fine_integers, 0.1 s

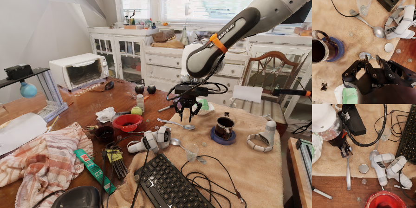R 571 -49 59, -9 24 -97, 94 33 -1, 33. Camera 381 537 512, 45 -73 -52, -85 -52 -1
57113,-4899,5922,-16862,-23785,-2168,3317

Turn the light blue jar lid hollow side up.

60282,-3991,6367,-15895,-21933,-4240,4882
